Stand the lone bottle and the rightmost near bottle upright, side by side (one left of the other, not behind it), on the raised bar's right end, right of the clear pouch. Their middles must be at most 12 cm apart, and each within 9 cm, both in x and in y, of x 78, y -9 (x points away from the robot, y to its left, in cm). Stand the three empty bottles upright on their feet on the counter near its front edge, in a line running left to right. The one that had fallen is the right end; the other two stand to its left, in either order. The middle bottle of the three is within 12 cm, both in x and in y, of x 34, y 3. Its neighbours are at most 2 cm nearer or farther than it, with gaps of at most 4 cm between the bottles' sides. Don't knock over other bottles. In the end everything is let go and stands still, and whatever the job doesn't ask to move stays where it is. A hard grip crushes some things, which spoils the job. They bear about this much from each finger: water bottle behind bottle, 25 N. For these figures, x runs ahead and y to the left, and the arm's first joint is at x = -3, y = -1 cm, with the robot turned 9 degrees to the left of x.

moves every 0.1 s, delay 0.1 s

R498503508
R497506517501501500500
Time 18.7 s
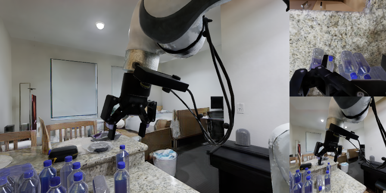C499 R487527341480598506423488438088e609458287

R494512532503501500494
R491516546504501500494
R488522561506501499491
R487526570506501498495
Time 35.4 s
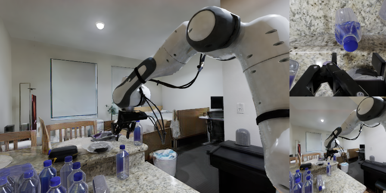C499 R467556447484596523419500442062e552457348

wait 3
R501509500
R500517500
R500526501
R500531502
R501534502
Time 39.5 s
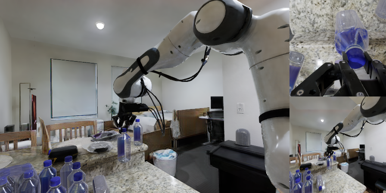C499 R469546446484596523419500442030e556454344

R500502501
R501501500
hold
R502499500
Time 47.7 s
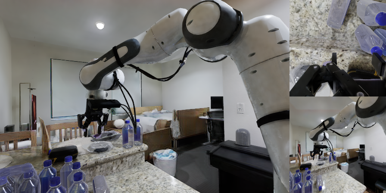C499 R435544411487599511428498431062e544458342

R482529450503500501500
R489532468504501501500
R494534482504501501500
R498526494504502501500
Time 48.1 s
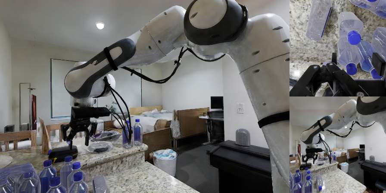C499 R429552397488599510429499429062e542458340

R500517501504502502500
R500508504504502502500
R500503504504502502500
R501502504504502502500
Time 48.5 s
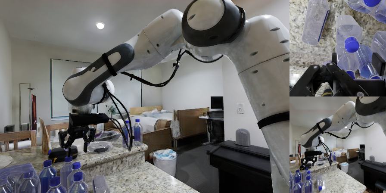C499 R429556396488599510430498429062e541459340

R501502504504502502500
R502502503504502501500
R503501501503502501500
R503499500
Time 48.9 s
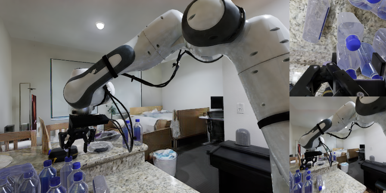C499 R428557397486598514428500430062e541459340

R503498499
R503497499
R502497500
hold
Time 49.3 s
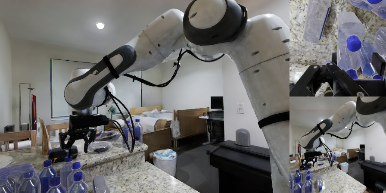C499 R429556397486598514428500431062e542458339

hold
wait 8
R498509499
R498516498
R497525497
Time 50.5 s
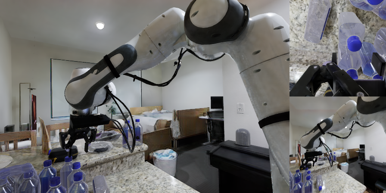C499 R429557397486598514428500431062e542458339

R496530498
R496532498
R495532498
R496523499
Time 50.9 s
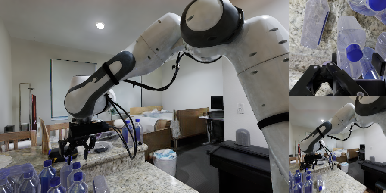C499 R429566395487598514428500430062e540460340

R496513501
R497505502
R498500502
R498499502500500500467
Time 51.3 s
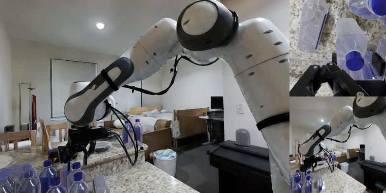C499 R429569395487598514428500430062e539461341

R498500502500500500467
R498500502500500500471
R498500502500500500481
R498500502500500500490
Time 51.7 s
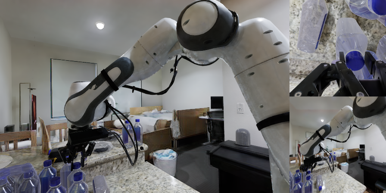C499 R429569395487598514428500430030e539461341

R498500501
R498500501
R498500501
R498500501
R498500501
hold
